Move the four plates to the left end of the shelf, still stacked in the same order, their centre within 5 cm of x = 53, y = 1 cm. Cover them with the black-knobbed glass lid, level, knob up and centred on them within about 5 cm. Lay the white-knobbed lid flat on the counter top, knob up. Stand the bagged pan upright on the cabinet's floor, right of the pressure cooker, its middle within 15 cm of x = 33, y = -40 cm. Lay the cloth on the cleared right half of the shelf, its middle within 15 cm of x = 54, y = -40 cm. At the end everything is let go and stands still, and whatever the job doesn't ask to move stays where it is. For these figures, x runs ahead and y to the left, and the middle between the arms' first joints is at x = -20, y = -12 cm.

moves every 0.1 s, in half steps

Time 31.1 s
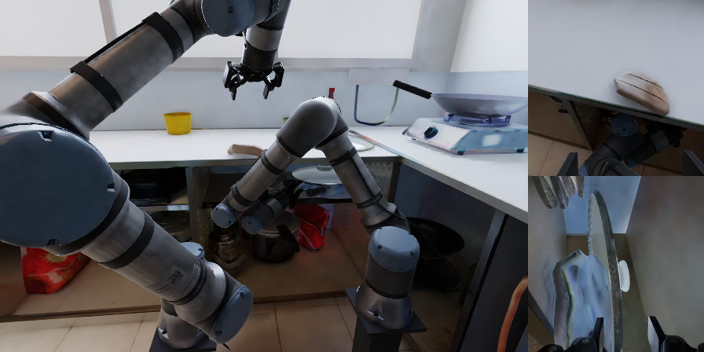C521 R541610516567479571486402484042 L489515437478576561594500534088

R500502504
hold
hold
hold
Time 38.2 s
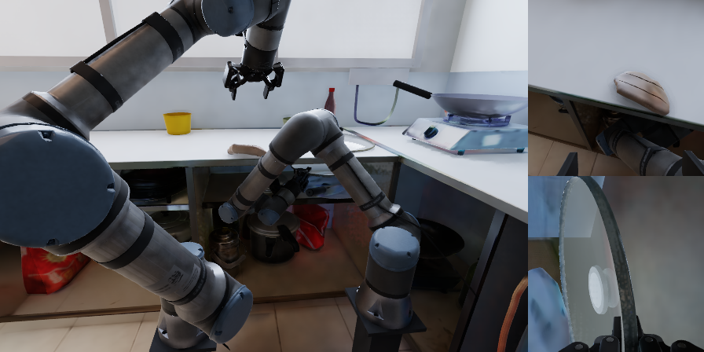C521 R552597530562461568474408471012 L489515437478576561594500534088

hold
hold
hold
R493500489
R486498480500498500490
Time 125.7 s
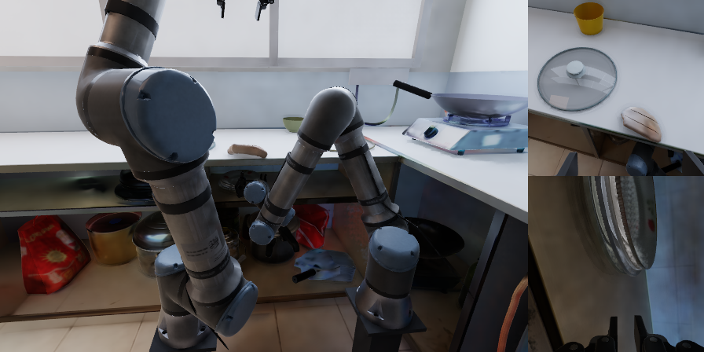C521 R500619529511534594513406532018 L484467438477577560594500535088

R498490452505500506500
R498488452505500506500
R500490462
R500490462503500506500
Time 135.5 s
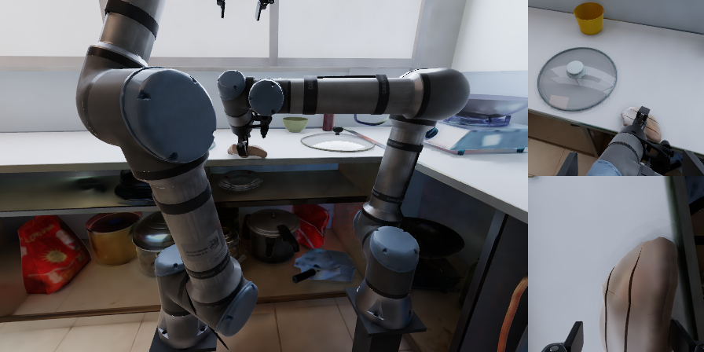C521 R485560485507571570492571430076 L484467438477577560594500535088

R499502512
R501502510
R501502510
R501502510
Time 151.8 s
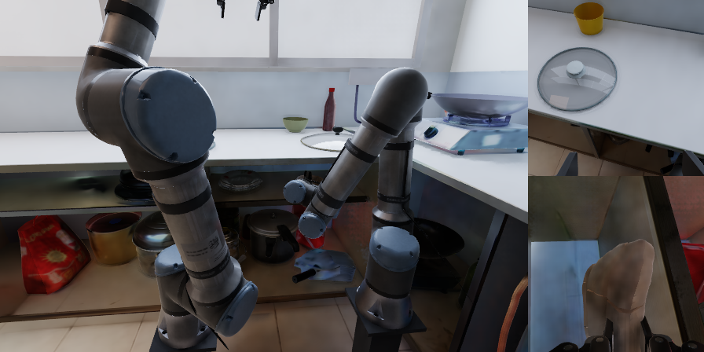C521 R551612519533530589488595472025 L484467438477577560594500535088

R514508549
R511508545502502500490
R511508545
R511508545
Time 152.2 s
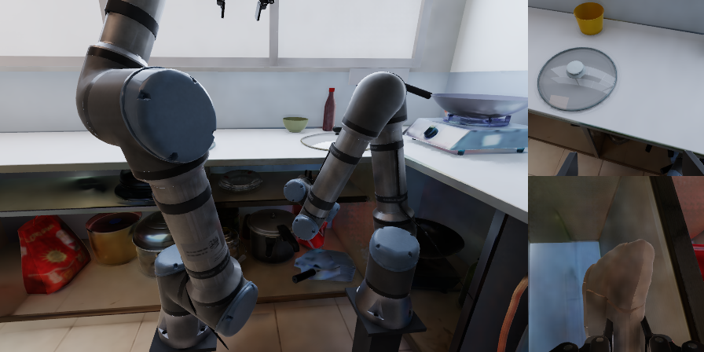C521 R553614525534530589488596473025 L484467438477577560594500535088

R513508545
R513508547502502500490
R513508547
R514508549
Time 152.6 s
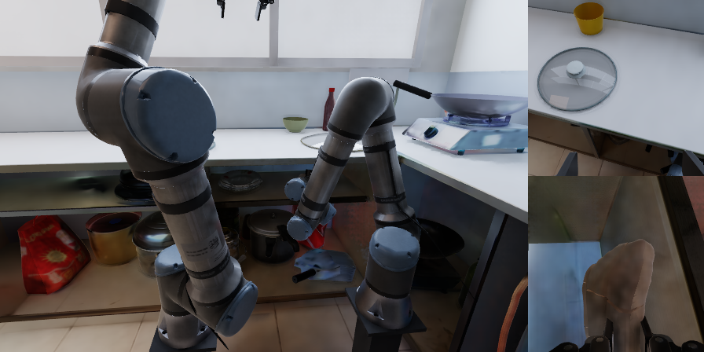C521 R555614530534529589488596473025 L484467438477577560594500535088

R514508549
R513508545
R515508545
R515508545498502500490
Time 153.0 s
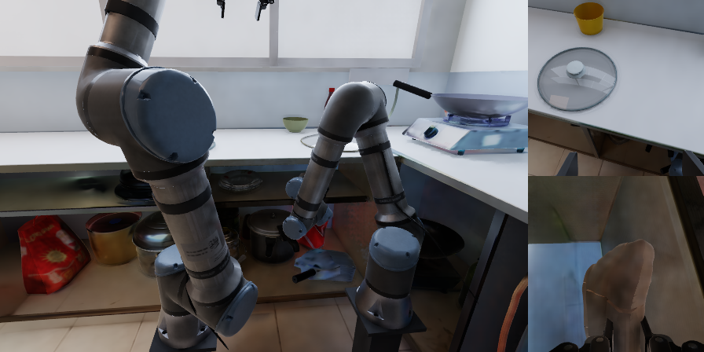C521 R556615536535529589488596474025 L484467438477577560594500535088

R515508545
R515508547
R515508547
R515508547
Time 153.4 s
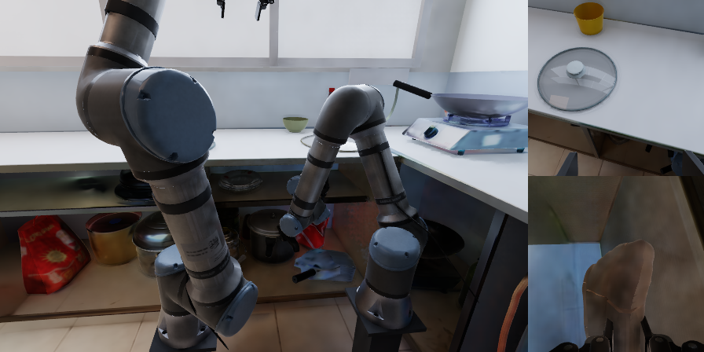C521 R558616541536530589488596473025 L484467438477577560594500535088

R515508547
R515508545498500500490
R515508541
R515508539
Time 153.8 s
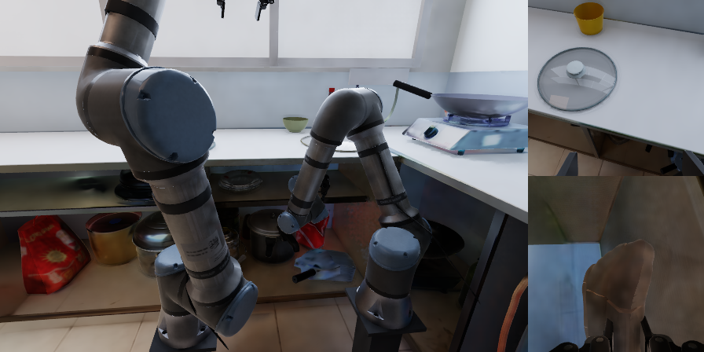C521 R560617546536530589488595473025 L484467438477577560594500535088

R512508535
R512506533498500502490
R509506529
R509506527
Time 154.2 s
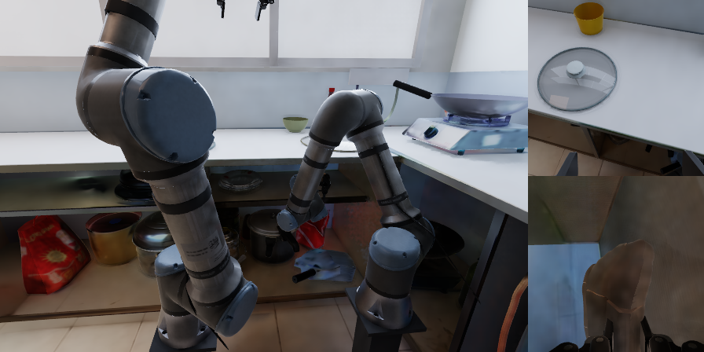C521 R562618550536531588488595472025 L484467438477577560594500535088

R507504523
R506504521
R506504519
R506504517
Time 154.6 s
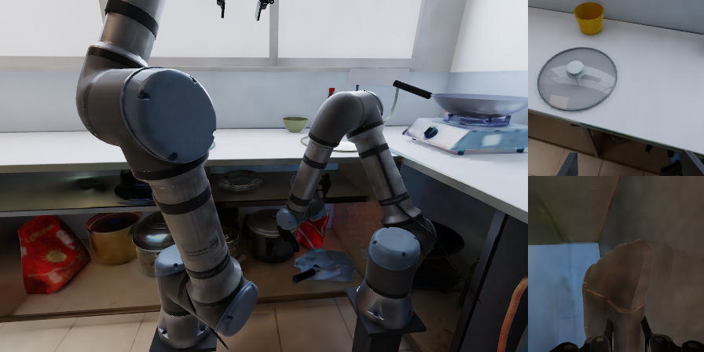C521 R563618553535531588487595472025 L484467438477577560594500535088

R504504518498500500490
R504504516
R504502514
R503504512
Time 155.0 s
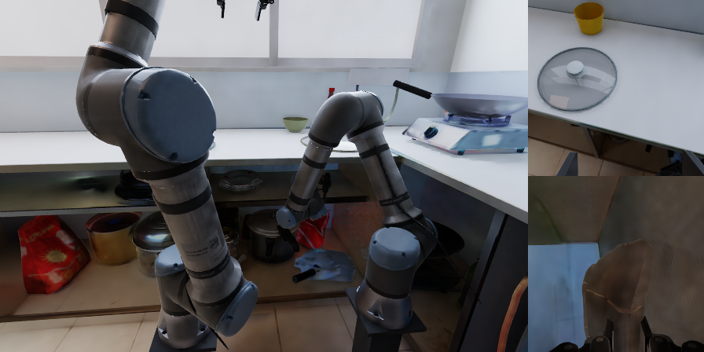C521 R564619554535532588487595471025 L484467438477577560594500535088

R503502512
R501502510
R501502510
R501502510
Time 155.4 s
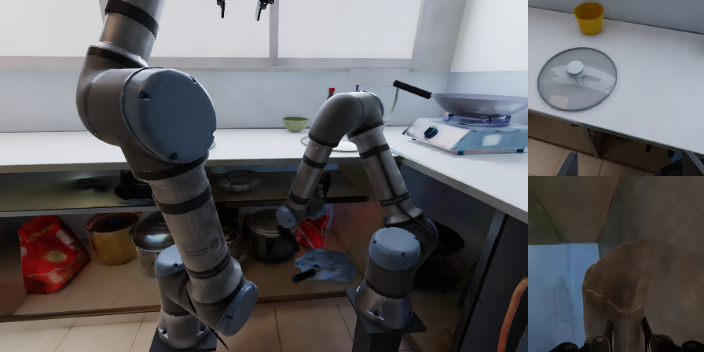C521 R564619556535532588487595471025 L484467438477577560594500535088

R501502510
R501502510
R501502508
R501502508
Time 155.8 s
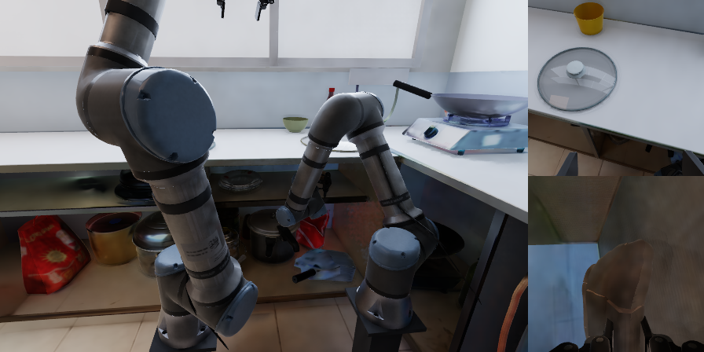C521 R564619557535532588487595471025 L484467438477577560594500535088

R503502508
R503502510
R501502508
R501502506
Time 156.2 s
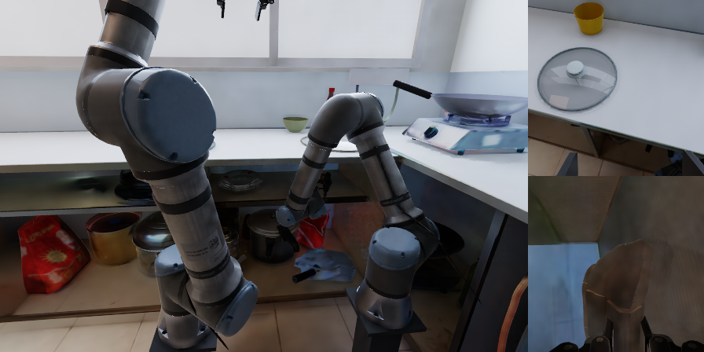C521 R565619557535532588487595471025 L484467438477577560594500535088

R500502504
hold
hold
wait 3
R498500500498500500534
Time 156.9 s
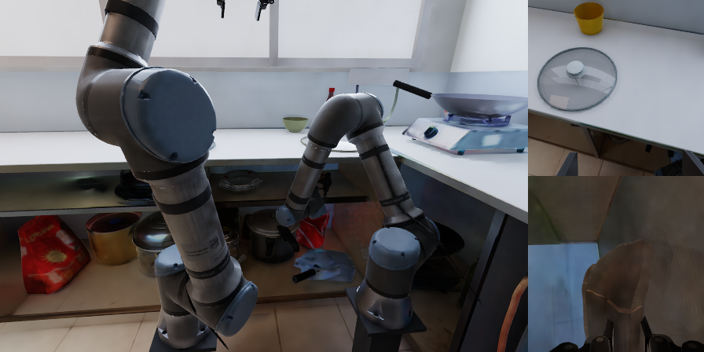C521 R565619558535532588487595471025 L484467438477577560594500535088

R498500500498500500534
R500500500498500500534
R500498500500500500534
R500498500500500500525
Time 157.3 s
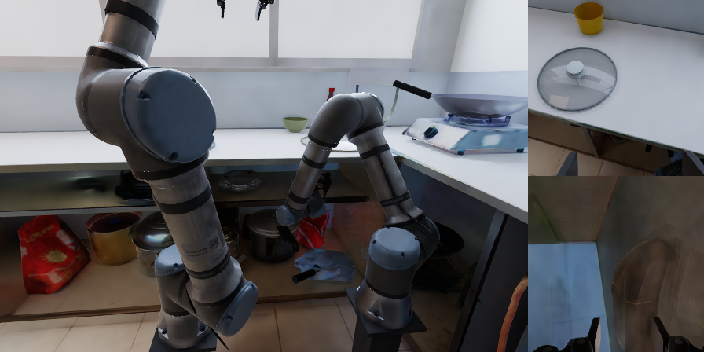C521 R565620558535533588487595470053 L484467438477577560594500535088

R500498500500500500510
hold
hold
hold
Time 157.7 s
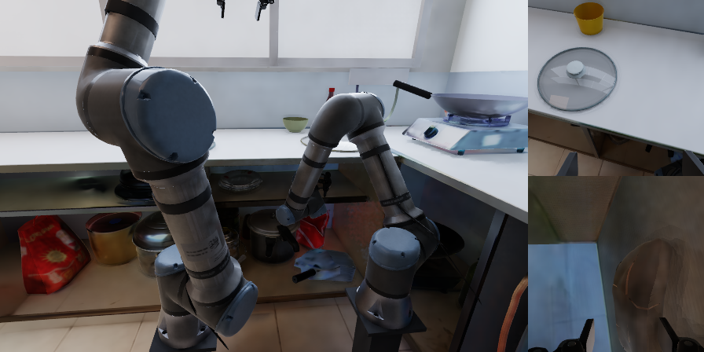C521 R565619558535533588487595470058 L484467438477577560594500535088

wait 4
R497500488
R491498477
R488498467
R485496459
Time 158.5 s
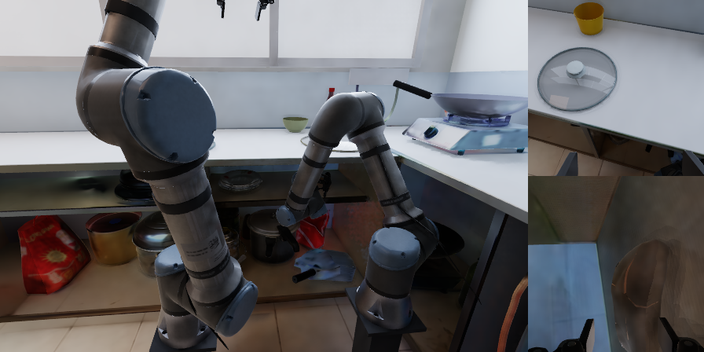C521 R564619556535533588487595470058 L484467438477577560594500535088

R483496456
R483494454
R483494454
R483494454
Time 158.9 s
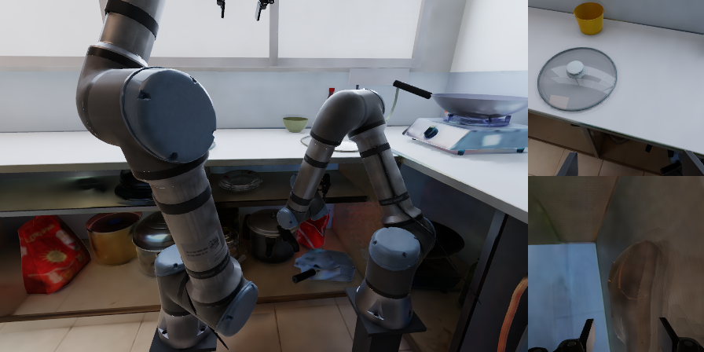C521 R562619550535533588487595470058 L484467438477577560594500535088

R487494453
R491494453
R495494452
R496494450
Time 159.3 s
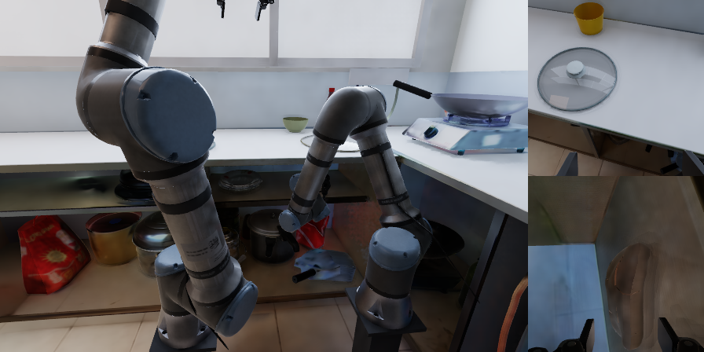C521 R561618545535533588487595470058 L484467438477577560594500535088

R496494450502500498500
R496494450
R496494450
R497494452
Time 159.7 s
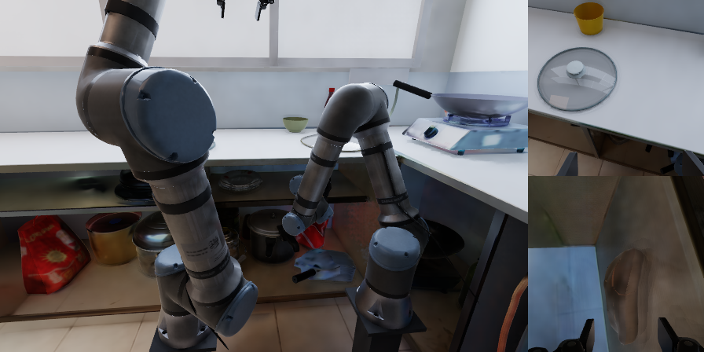C521 R560617539536532588487595471058 L484467438477577560594500535088

R498494452500502498500
R500494452
R500494452500502496500
R502492451
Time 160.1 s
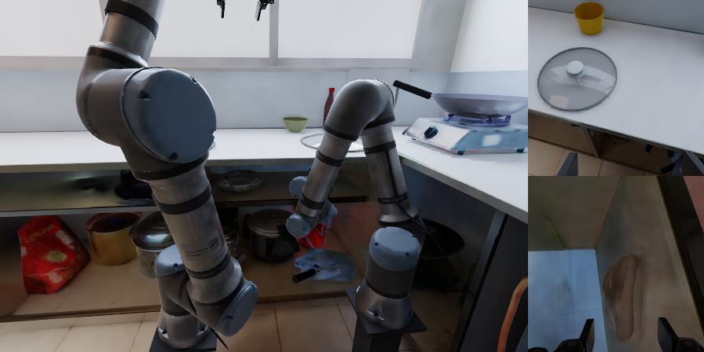C521 R560617533536532588488595471058 L484467438477577560594500535088

R502492451
R502492451
R502492449502500498500
R502494451
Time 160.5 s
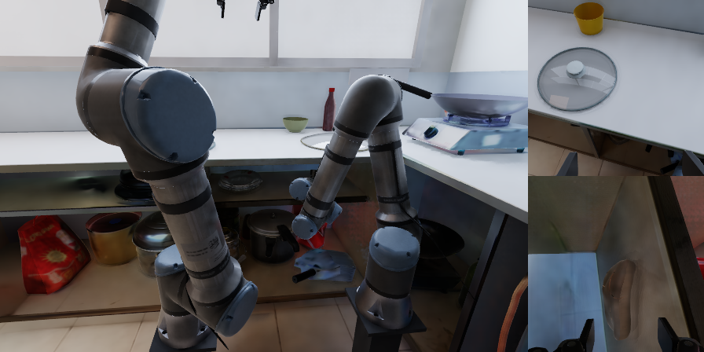C521 R561616527537531587489595471058 L484467438477577560594500535088

R502494451
R502494451502500496500
R502494451
R502494449
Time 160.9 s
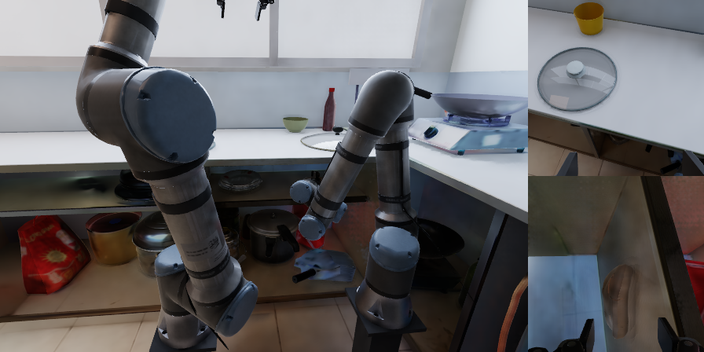C521 R561615522537530588490595471058 L484467438477577560594500535088

R502492449
R502492449500502498500
R502492449
R502494451500502496500
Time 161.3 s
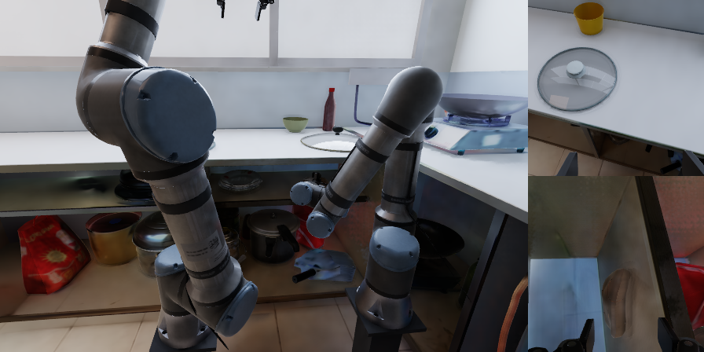C521 R561614516538530587490595471058 L484467438477577560594500535088

R502494451
R504492451
R504492451
R504492451502500496500
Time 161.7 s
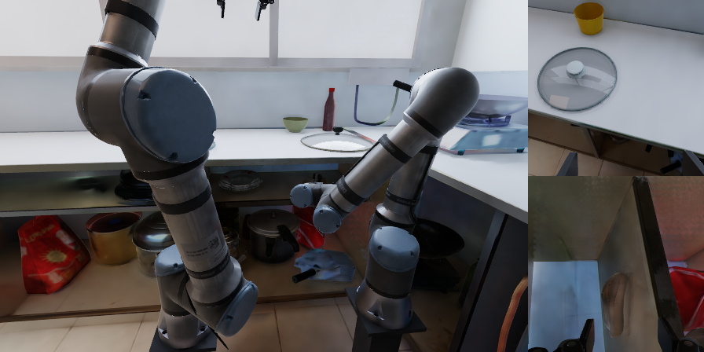C521 R561613510539530587491595471058 L484467438477577560594500535088

R504492449
R502492449
R502490449
R503490453502500498500
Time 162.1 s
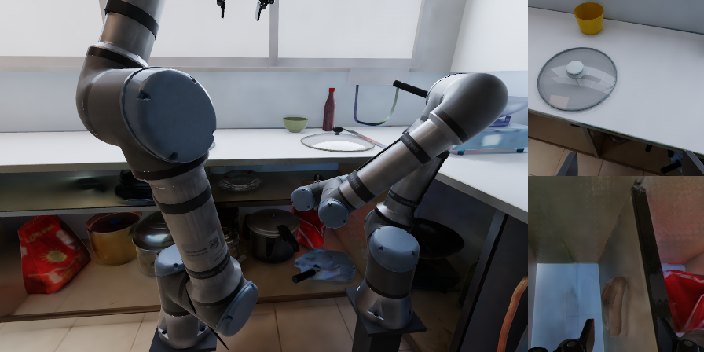C521 R562612504539529587493596472058 L484467438477577560594500535088

R503488453502502496500
R503486455499502494500
R503484455499502494500
R503482453499502494500
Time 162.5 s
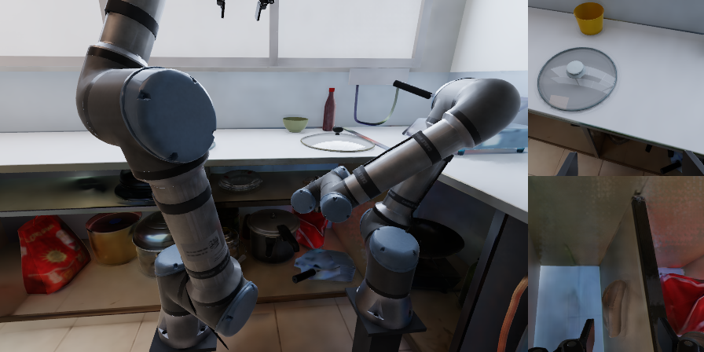C521 R562611498541528587494596472058 L484467438477577560594500535088

R503482453499500494500
R503482453499500494500
R503482453499500492500
R502486464
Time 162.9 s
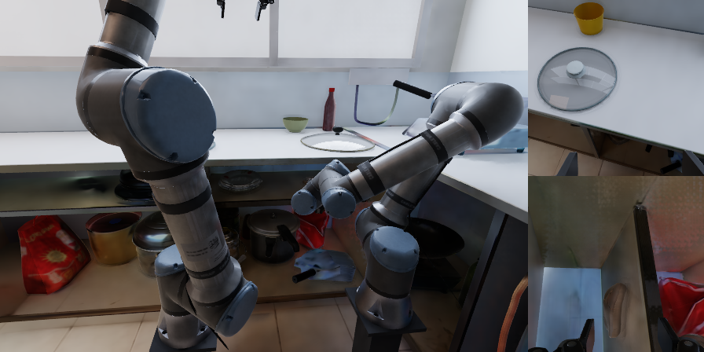C521 R562609493541527587497596471058 L484467438477577560594500535088

R504470445499502488500
R507454423498504482500
R508436411495504474500
R509422406495504470500
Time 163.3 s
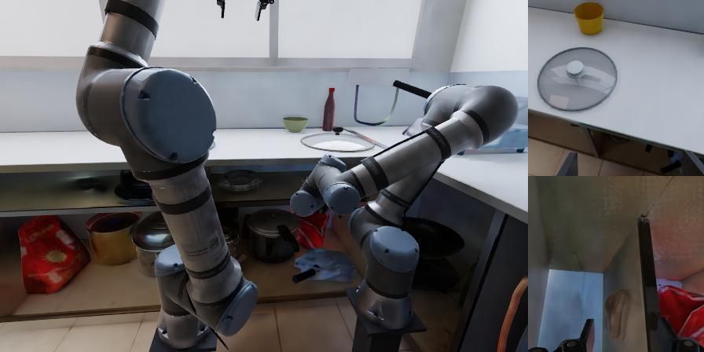C521 R563605485544526586503595470058 L484467438477577560594500535088

R512410412492504465500
R513402418491506461500
R512396426489506457500
R513392434487508455500
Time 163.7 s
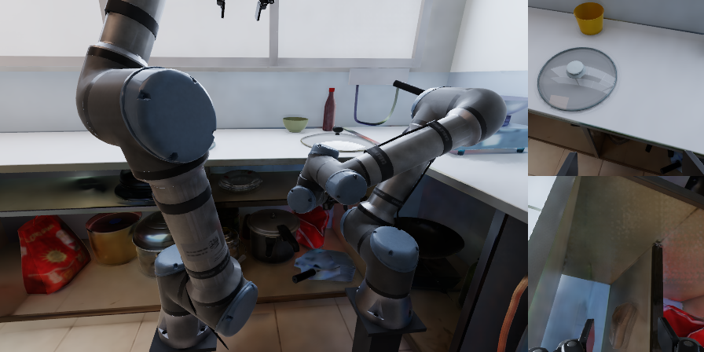C521 R564595476549522584515593467058 L484467438477577560594500535088

R512390446482510452500
R511388456478510450500
R509392473474512449500
R507396487472514449500
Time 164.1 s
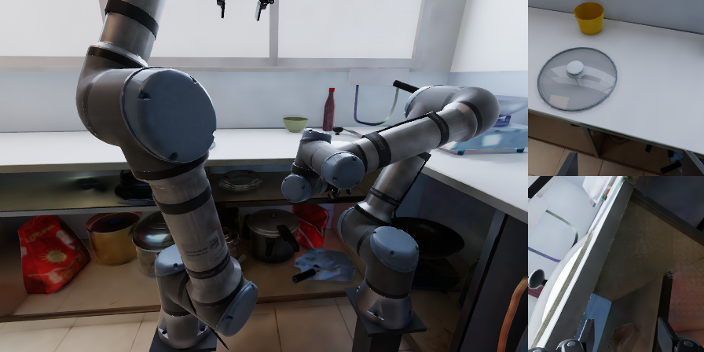C521 R565580469557518580533584457058 L484467438477577560594500535088

R505402506470516449500
R504408520468516449500
R504414534464518452500
R503418544463518454500
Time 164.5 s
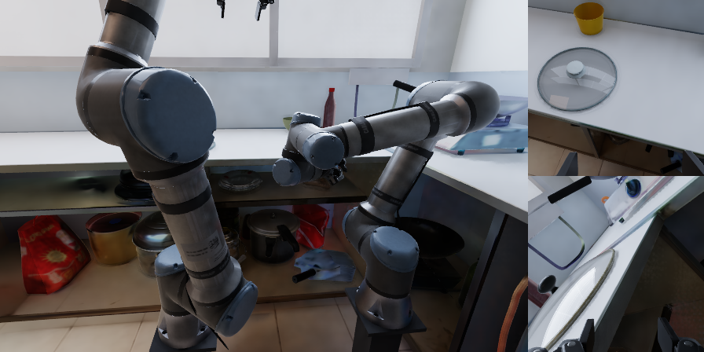C521 R566569471566515574546569445058 L484467438477577560594500535088

R502424556463518456500
R502428566461518458500
R502442566468516463500
R501454562473512471500
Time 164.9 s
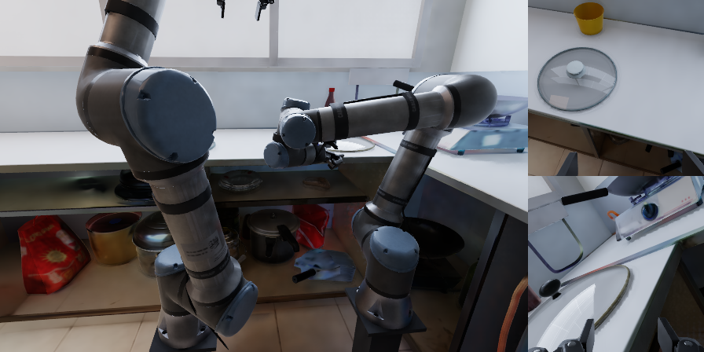C521 R566561478574514566552551432058 L484467438477577560594500535088

R500464556477510478500
R500472550482508482500
R500476548484508484500
R500482538488506487500
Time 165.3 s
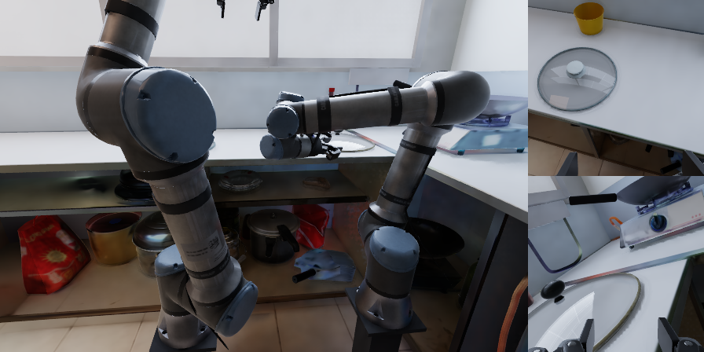C521 R566557484577513563553542426058 L484467438477577560594500535088

R500484538489506489508
R501486540489506489508
R499486542489506489508
R499486546489506489508
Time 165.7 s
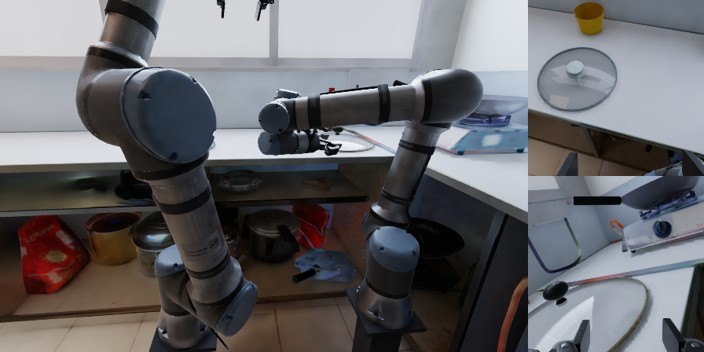C521 R566555489579512560553535423066 L484467438477577560594500535088

R499486546489506489500
R500486548489506489500
R501488540491506491500
R501490540491506493500
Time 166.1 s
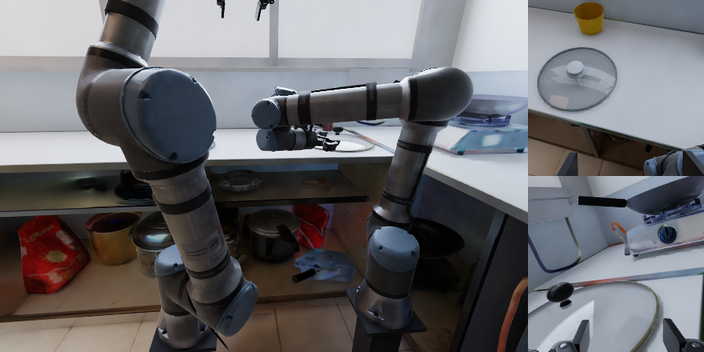C521 R566553494581511557552529420066 L484467438477577560594500535088

R501490540491504493500
R499490544491504493500
R499490546489504493500
R500492548489506491500
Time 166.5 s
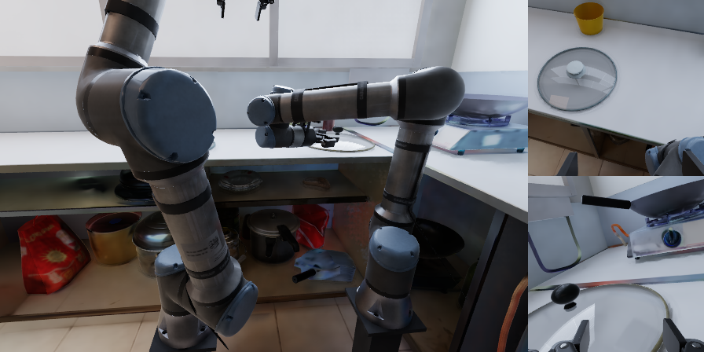C521 R566552499583511555551525418066 L484467438477577560594500535088

R500492548489506491500
R500492550491506491500
R499492542491504493500
R499492542491504493509
